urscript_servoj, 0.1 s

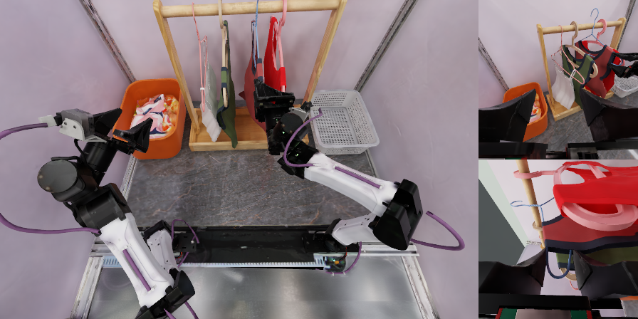R joints 47 83 67 31 45 78, 370 -30 430, 98 5 18, 18 0 -98, 48. L joints 37 37 60 3 54 -18, 227 293 478, 91 -33 24, -33 -94 -6, 85. Camera -111 14 855, 49 3 -87, 1 -100 -3
servoj([0.8243, 1.4413, 1.1639, 0.5384, 0.7874, 1.3611]) # right
rq_move(112) # right
servoj([0.6450, 0.6416, 1.0407, 0.0550, 0.9484, -0.3103]) # left
rq_move(0) # left

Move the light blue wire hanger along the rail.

rq_move(244) # right
